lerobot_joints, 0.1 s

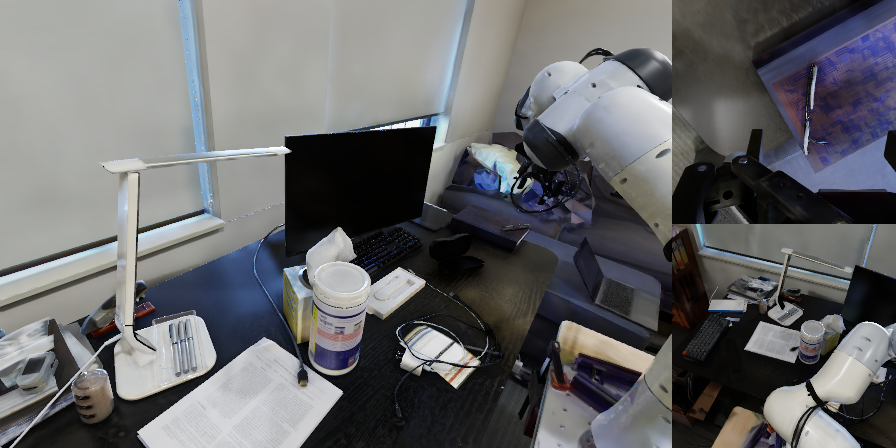R joints -22 60 -64 -83 64 114 28, 321 -683 203, 14 -13 -98, 83 -53 18, 88. Camera 235 553 596, 50 -73 -47, -80 -60 8
{"j1.pos": -22.4, "j2.pos": 59.6, "j3.pos": -64.3, "j4.pos": -82.7, "j5.pos": 64.5, "j6.pos": 114.4, "j7.pos": 28.0, "grip.pos": 100}

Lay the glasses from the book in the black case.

{"j1.pos": -28.4, "j2.pos": 69.8, "j3.pos": -66.8, "j4.pos": -69.1, "j5.pos": 68.7, "j6.pos": 109.5, "j7.pos": 24.1, "grip.pos": 100}
